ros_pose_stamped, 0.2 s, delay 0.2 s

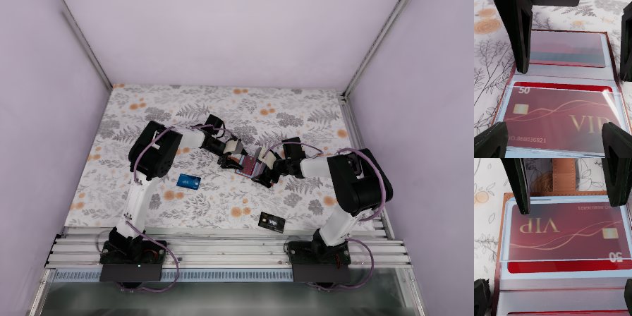R 311 -117 18, 27 65 -71, 93 -37 0, 92. L 349 -54 21, -24 -87 -43, -96 27 0, 66. Camera -110 4 850, 49 -4 -87, 0 -100 4
right_pose: {position: {x: 0.3108, y: -0.1172, z: 0.0177}, orientation: {x: -0.766, y: -0.518, z: -0.317, w: 0.212}}
right_gripper: {position: 0.0923}
left_pose: {position: {x: 0.3485, y: -0.0541, z: 0.0211}, orientation: {x: 0.510, y: -0.674, z: 0.323, w: 0.425}}
left_gripper: {position: 0.0656}

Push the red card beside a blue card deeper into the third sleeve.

right_pose: {position: {x: 0.3187, y: -0.1155, z: 0.0353}, orientation: {x: -0.756, y: -0.520, z: -0.334, w: 0.216}}
right_gripper: {position: 0.0932}
left_pose: {position: {x: 0.3503, y: -0.0512, z: 0.0115}, orientation: {x: 0.525, y: -0.677, z: 0.313, w: 0.411}}
left_gripper: {position: 0.0652}
